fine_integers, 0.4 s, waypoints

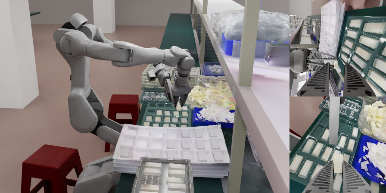R 538 -28 125, -7 44 -89, 93 35 10, 27. L 495 38 148, 31 -81 -50, -18 47 -86, 45. Camera 523 -1769 808, -9 93 -34, 100 10 0
53781,-2841,12507,-15544,-23137,-4833,2713,49513,3769,14820,-4763,25290,-14560,4483

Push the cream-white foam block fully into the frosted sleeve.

51682,-1817,12517,-15510,-22247,-5310,1700,49521,3794,14815,-4766,25287,-14570,4511
